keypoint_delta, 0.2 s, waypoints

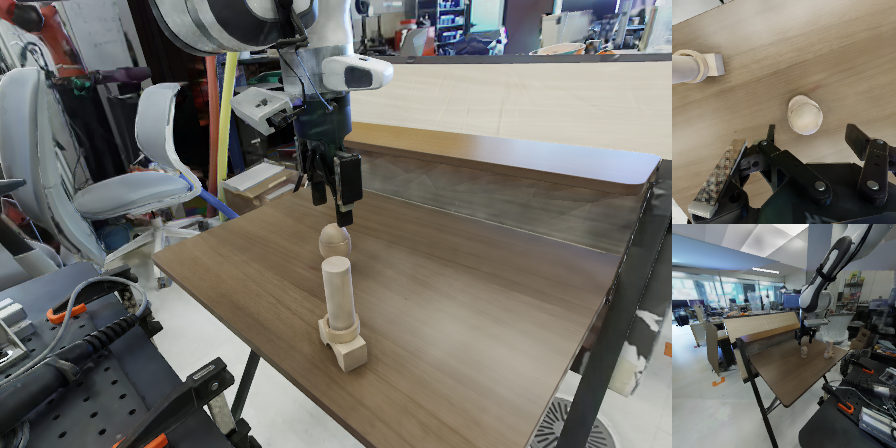R -28 227 483, -1 100 1, -45 -2 89, 80. Camera 326, -4 45 89, 100 9 0

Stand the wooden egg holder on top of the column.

R498501503505498492502502500
